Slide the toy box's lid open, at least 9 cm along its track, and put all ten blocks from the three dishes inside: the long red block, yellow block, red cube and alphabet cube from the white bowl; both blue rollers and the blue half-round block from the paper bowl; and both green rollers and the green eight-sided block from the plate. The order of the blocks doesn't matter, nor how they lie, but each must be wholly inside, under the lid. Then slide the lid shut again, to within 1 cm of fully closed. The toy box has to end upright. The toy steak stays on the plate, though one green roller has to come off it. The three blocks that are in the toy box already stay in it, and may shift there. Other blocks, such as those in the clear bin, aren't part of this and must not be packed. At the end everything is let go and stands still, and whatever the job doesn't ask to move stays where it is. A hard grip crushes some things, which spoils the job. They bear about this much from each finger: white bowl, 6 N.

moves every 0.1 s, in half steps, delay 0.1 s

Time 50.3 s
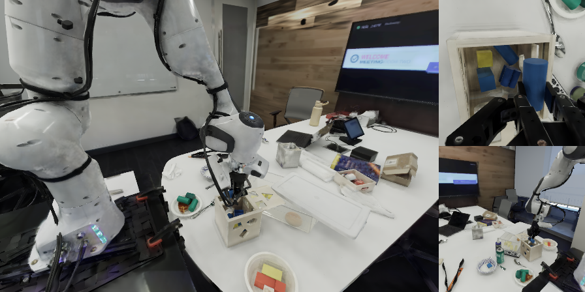C526 R514620385490596526468472591028e451466356

R498498504
R498500504
hold
hold
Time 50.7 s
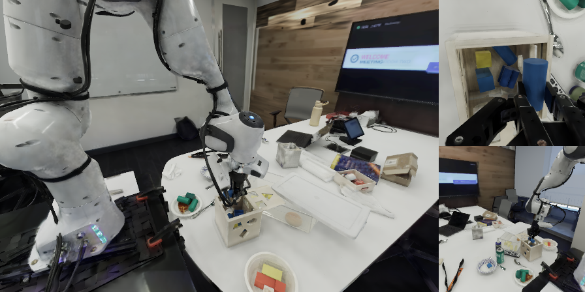C526 R514620385490596526468472590028e451465356

hold
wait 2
R503532501500498500490
R504560500500494500490
R506566499499494498490
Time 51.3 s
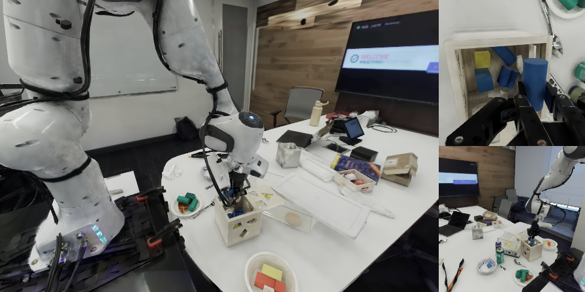C526 R513621386490596527468471590028e452466356

R509580495497494499490
R512582497
R513578499
R513570499
